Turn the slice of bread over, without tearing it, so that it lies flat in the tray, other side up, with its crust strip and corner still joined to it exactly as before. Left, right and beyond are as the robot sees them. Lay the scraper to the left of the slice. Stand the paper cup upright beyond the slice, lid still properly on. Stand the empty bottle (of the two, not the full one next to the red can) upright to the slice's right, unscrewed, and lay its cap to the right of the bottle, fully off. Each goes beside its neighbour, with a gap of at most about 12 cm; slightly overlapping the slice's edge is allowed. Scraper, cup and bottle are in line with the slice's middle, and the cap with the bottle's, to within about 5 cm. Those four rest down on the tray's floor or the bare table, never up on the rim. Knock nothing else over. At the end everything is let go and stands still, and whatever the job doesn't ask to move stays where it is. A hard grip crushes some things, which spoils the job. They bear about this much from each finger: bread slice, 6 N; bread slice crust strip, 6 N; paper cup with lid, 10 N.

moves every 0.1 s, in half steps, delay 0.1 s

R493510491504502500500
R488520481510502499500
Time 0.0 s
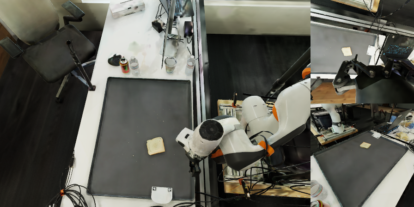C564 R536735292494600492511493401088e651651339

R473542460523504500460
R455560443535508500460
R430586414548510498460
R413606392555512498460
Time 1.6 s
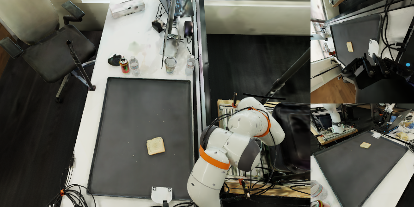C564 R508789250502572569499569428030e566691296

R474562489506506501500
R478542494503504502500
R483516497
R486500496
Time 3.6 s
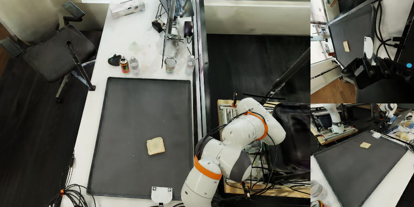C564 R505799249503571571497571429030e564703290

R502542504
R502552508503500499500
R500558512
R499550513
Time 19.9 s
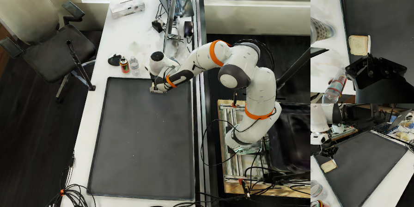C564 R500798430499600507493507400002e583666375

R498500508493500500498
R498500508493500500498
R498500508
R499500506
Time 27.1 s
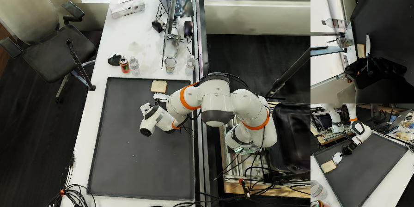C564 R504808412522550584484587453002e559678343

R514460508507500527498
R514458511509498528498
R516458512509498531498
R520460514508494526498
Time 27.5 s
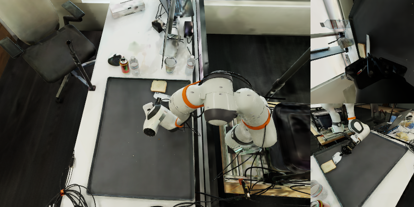C564 R505806412516550585474585455002e561675343

R521464515507490520498
R526470518506482513498
R533472520505476508498
R538474523504474505498
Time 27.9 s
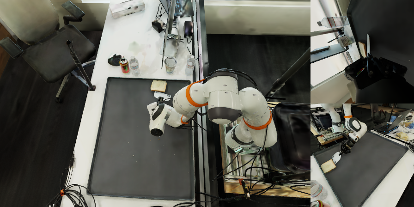C564 R505805413503549587473584453002e565671343

R541474525502474504498
R542474527502476504498
R544474528502476504498
R541476529502480504498
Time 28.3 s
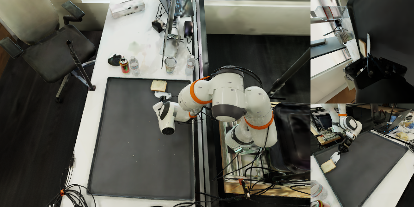C564 R509804417490548587481585451002e568668344

R534482513500478504498
R519480492497482505498
R510478483496486507498
R503478479496492507498
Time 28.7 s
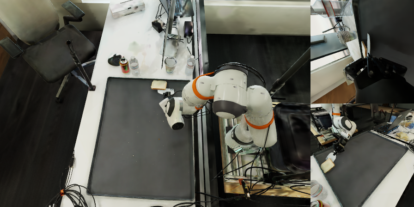C564 R514805421482548586486585449002e570667346

R499478478499496506498
R498478480499498506498
R496478479499498506498
R495478481499498506498
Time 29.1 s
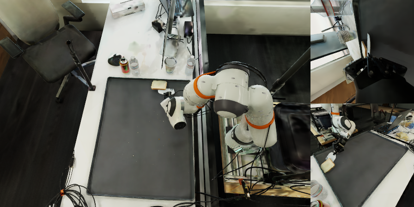C564 R514804421481548585486585449002e571666346

R495478481499498506498
R497480482
R499486483
R500492488
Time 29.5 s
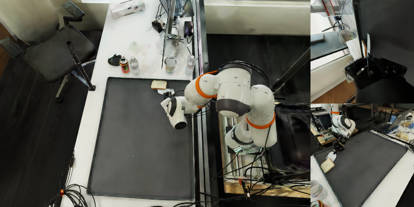C564 R514802419479549585485584448002e573664346

R500498496
hold
R498504503
R498504503
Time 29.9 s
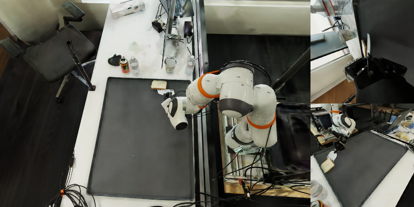C564 R514801418479549585484584448002e574663346

R498502503
R498502503
R498502503
R498502503
R498502503
R498502503
R498504503
R498504503
R496504502
R496502502
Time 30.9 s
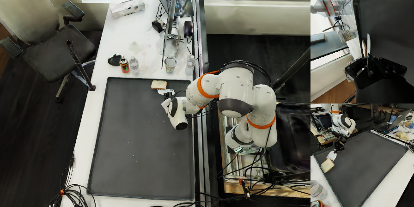C564 R514802419479548585485584448002e574663345

hold
hold
hold
hold
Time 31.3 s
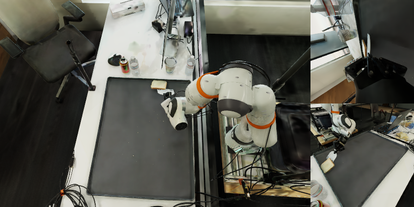C564 R513802419479548585485584449002e572664345

hold
R500502500501500498498
R497506501502500497498
R489514503506498490498
R484522504509496485498
R476528509512496479498
R474532512514498476498
R473530519513502478498
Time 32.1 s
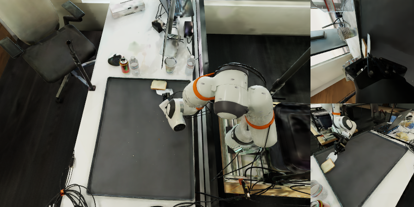C564 R511805420480545587491587452002e569668345

R471528525514504480498
R474522531512506484498
R477518535510506487498
R481514535507506488498
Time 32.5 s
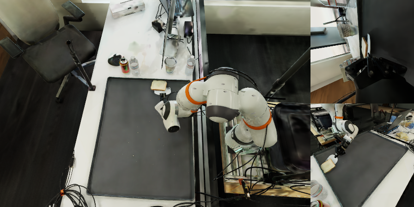C564 R506808423483541590496591458002e563674345

R484510535506508490498
R490508532505508491498
R496506526502506492498
R500504519501504494498
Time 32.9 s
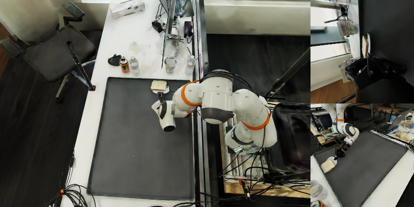C564 R504810427486539591498592461002e560677345

R504500512501504494498
R506498510500504496498
R507498509499504495498
R507498509499504495498
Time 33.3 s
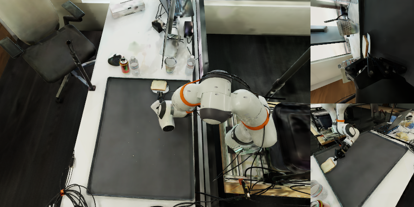C564 R503810428486538591498592461002e559678345

R506498506499504495498
R503500502
hold
hold
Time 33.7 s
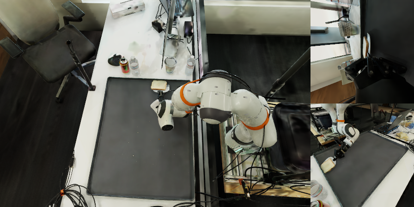C564 R504810429489538592499592461002e559678345

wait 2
R498502499
R497502501502500501498
R495500501504500500498
R492498505507500500498
R491496504512500500498
R491492504516500500498
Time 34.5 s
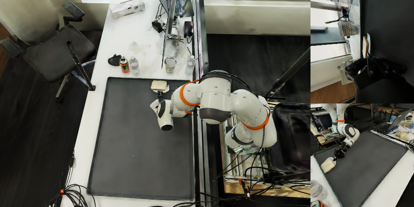C564 R504810429489538592500592461002e558679345

R496486500521500501498
R497480493523498500498
R500474484525498501498
R503470476527498502498
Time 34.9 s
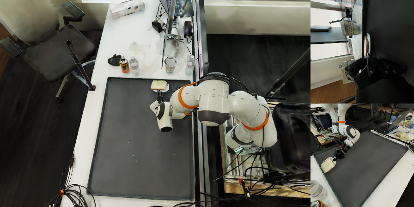C564 R503809429489531594501595469002e557681343

R502468469526500504498
R505466461523500504498
R505468456519500504498
R505468456517500503498
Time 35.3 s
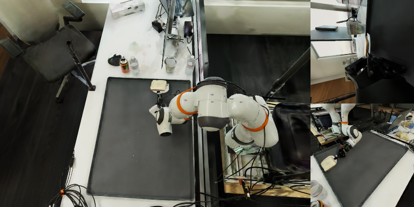C564 R503806425489523597501597477002e556682339

R507472465512500503498
R509474473511498502498
R510478483508498502498
R511480490508500502498
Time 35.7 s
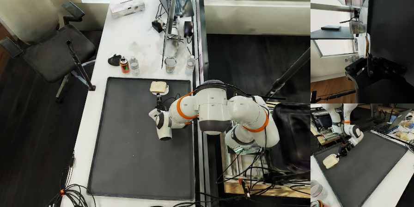C564 R502804421489520597501598480002e556682336

R510480492507500504498
R508480491507500504498
R508480491505500503498
R508480491505500503498
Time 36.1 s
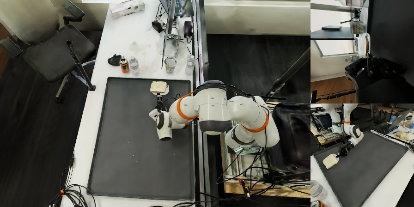C564 R503804421489519598501598481002e556682336

R508484491
R505486491
R504490493
R504492498
